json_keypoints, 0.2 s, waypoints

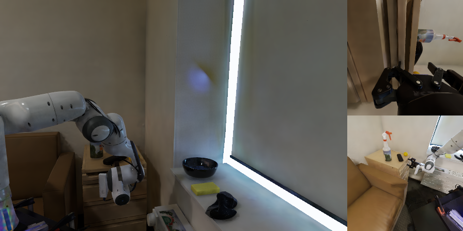R 717 119 -8, 69 72 5, -4 -4 100, 89. Camera -345 -807 554, 88 45 -16, 46 -89 3
{"arm": {"points": [633.4, 33.0, -14.6, 718.7, 121.4, -62.6, 714.7, 117.0, 46.4]}}

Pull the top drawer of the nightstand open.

{"arm": {"points": [626.2, 22.9, -33.3, 712.5, 111.1, -79.8, 707.3, 105.9, 29.3]}}
